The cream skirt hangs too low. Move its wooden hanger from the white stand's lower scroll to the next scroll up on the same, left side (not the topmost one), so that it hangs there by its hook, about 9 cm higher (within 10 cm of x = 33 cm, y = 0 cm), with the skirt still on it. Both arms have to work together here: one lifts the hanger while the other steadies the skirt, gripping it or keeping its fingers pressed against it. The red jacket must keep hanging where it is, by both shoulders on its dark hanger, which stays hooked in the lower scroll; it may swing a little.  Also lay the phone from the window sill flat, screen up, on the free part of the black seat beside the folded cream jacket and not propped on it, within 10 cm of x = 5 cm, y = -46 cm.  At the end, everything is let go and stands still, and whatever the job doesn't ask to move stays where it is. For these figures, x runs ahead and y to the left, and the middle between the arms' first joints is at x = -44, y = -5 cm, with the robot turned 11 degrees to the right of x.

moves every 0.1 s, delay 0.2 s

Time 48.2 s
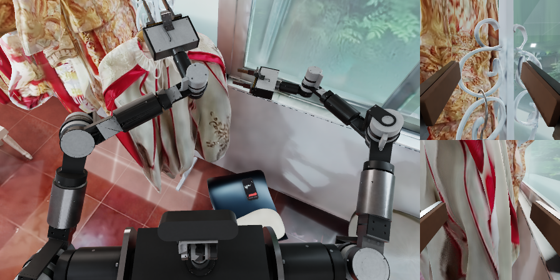C556 R533691463405500532532500595073e643670367 L463600443458459581589501546051e423633339

hold
hold
hold
hold
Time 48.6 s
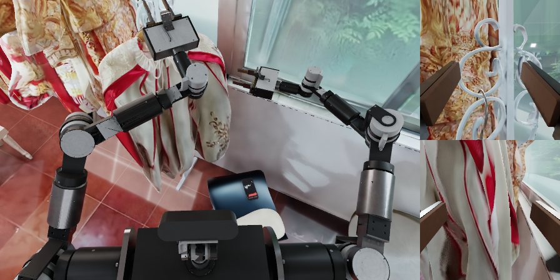C556 R533691463405500532532500595073e643670367 L463600443458459581589501546051e423633339

done
